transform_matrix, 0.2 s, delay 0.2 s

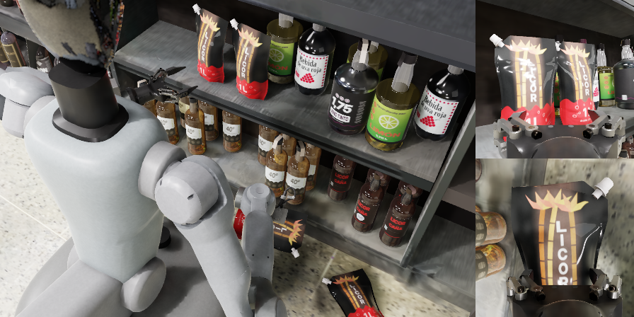R 363 -192 171, 38 11 -92, -89 -21 -40, 82. L 463 130 575, 82 -56 11, -56 -83 -4, 96. Camera -429 -575 1427, 58 35 -73, 52 -86 0
right matrix: 0.234 -0.893 0.384 0.363 -0.972 -0.206 0.113 -0.192 -0.022 -0.400 -0.916 0.171; gripper: 0.082
left matrix: -0.116 -0.559 0.821 0.463 0.032 -0.828 -0.559 0.130 0.993 -0.038 0.114 0.575; gripper: 0.096

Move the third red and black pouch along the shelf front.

right matrix: 0.543 -0.543 0.641 0.354 -0.822 -0.499 0.273 -0.127 0.172 -0.675 -0.718 0.258; gripper: 0.043
left matrix: -0.084 -0.721 0.688 0.437 0.013 -0.691 -0.723 0.132 0.996 -0.052 0.067 0.571
